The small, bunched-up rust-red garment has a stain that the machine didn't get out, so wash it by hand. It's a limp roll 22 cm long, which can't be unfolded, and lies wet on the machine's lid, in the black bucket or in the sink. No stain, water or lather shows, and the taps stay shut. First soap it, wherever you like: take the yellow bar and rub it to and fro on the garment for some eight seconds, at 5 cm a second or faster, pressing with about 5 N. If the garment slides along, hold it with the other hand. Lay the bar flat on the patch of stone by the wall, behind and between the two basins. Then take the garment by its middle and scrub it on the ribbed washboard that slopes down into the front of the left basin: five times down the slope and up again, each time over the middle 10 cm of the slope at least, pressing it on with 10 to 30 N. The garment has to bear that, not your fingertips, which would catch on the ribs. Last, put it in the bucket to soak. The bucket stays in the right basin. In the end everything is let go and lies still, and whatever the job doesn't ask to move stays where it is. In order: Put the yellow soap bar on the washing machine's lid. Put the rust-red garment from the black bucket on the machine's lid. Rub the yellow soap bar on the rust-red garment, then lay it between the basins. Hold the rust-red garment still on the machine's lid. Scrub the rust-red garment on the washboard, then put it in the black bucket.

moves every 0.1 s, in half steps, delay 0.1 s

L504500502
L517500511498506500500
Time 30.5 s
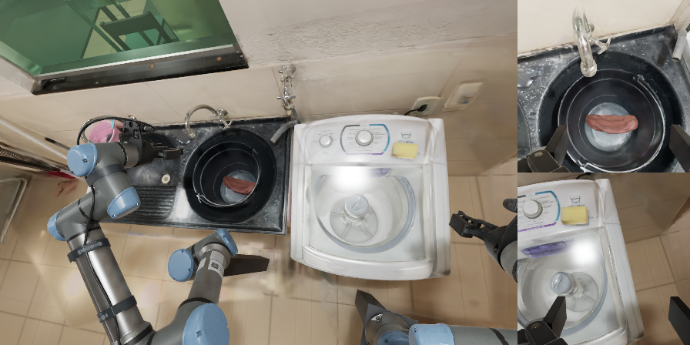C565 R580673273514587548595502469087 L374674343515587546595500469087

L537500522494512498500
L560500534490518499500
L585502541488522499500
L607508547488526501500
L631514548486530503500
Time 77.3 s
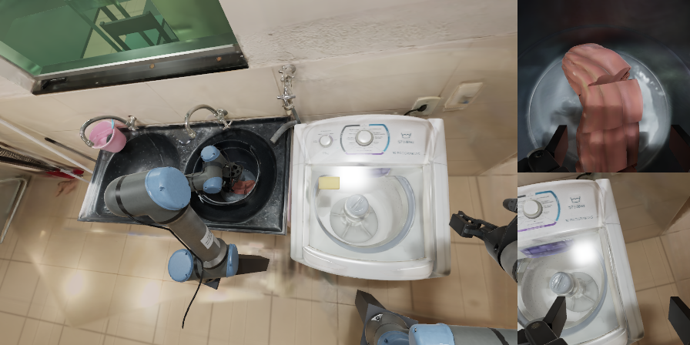C565 R580673273514587548595502469087 L382803347501599486468487406087

L506498496
L506498496
L506500496
L504500496
L504500496
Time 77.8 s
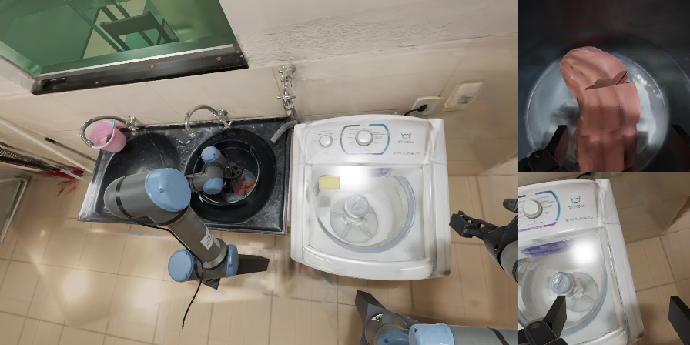C565 R580673273514587548595502469087 L383802346501599486468487406087

L504498496
L504498498
hold
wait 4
L483506509501500492500
L440516528508498475500
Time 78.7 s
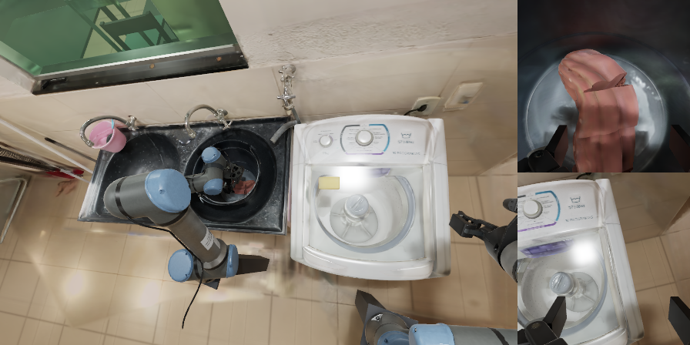C565 R580673273514587548595502469087 L383802345501599486468487406087

L397522545518498463500
L402518538520498467500
L447510519513498483500
L484504505
hold
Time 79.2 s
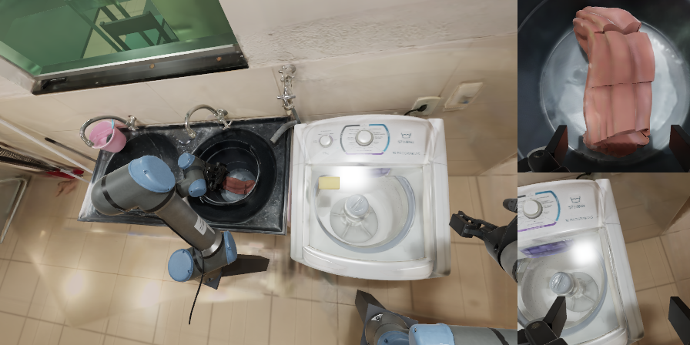C565 R580673273514587548595502469087 L368805352521598497469504405087

hold
hold
L502514498500502498500
L506524498
L508530497500502494500
L508530495
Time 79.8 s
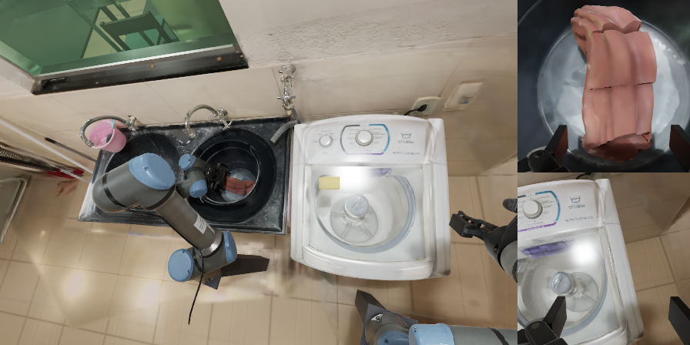C565 R580673273514587548595502469087 L368808352522598497468504405087

L508530495500502496500
L506526498
L508524497
L508522497
L508518497
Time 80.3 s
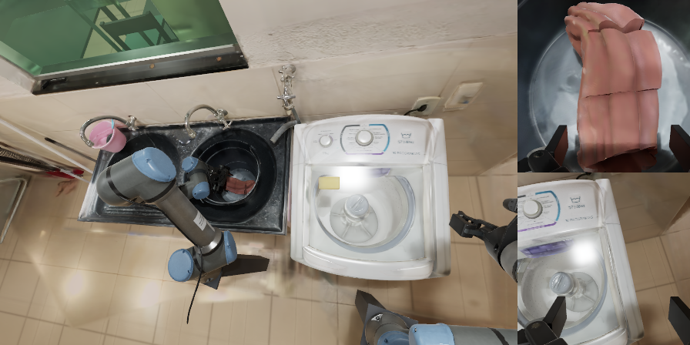C565 R580673273514587548595502469087 L369814351524597497467505406087

L506516500
L506516500
L506518500
L504512500
L504510502
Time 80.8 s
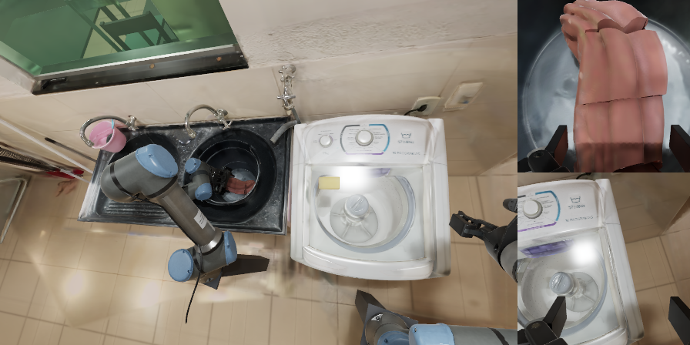C565 R580673273514587548595502469087 L370818351524597496467504406087

L504510502
L504512502
L504512500
L504510500
L504510500
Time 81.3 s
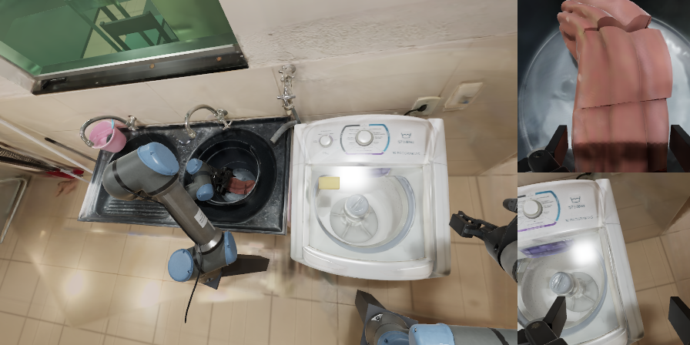C565 R580673273514587548595502469087 L371820351524597496467505406087

L502508500
L502508500
L502506502
L502506502
L504506502
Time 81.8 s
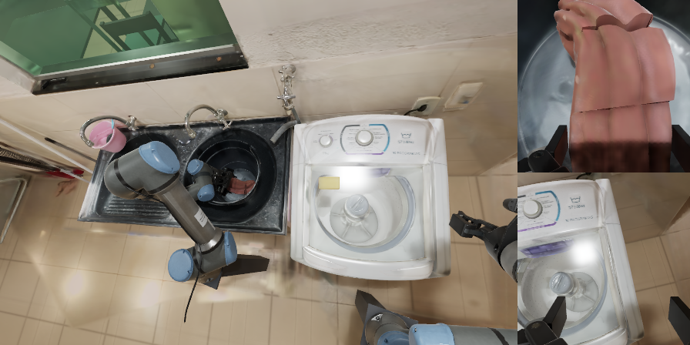C565 R580673273514587548595502469087 L371822351524597496467504406087

L504506500
L502506500
L502506500
L502504500
L502504502
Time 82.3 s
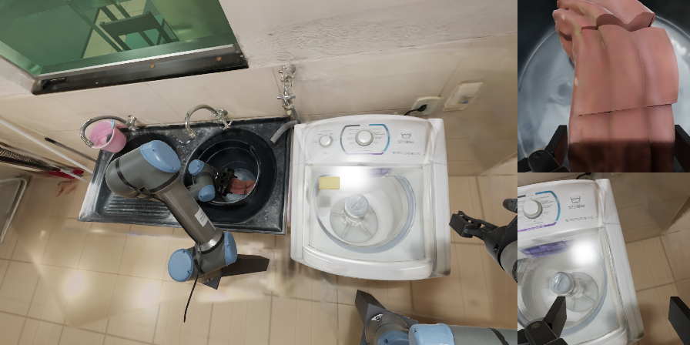C565 R580673273514587548595502469087 L372823350524597496467504406087

L502504502
L502506502
L502504500
L502504500
L502504500
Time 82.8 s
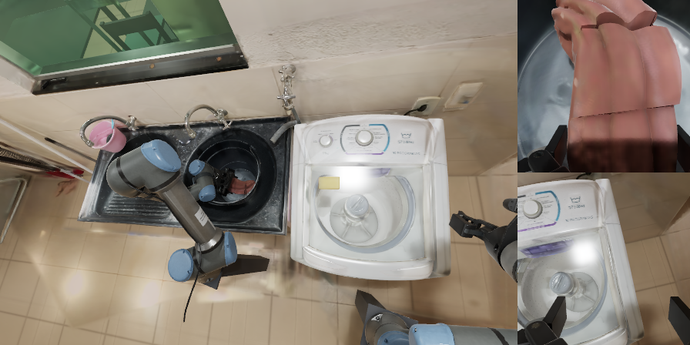C565 R580673273514587548595502469087 L372824351524597496467505406087

L502504500
hold
L502500502502502498460
L502500502502502498460
L500500500500500500460
